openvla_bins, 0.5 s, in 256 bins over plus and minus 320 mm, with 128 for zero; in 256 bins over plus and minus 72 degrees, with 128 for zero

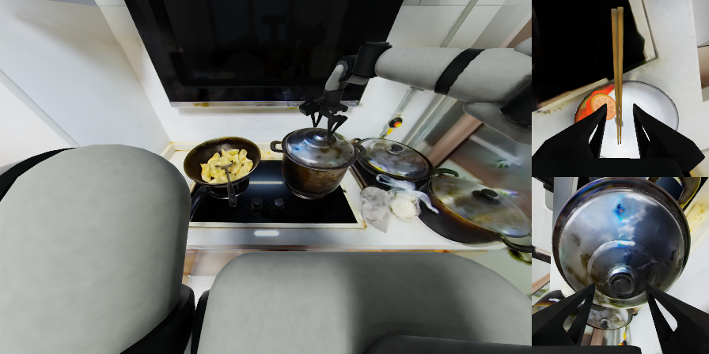R 212 -180 555, 0 70 71, -42 -64 64, 78. L -410 99 622, 12 74 66, -42 64 -64, 40. Base. Camera 559, 0 -70 -71

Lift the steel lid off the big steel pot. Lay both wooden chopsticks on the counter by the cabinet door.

128 135 135 128 128 128 97 130 135 134 128 128 128 0 128 128 128
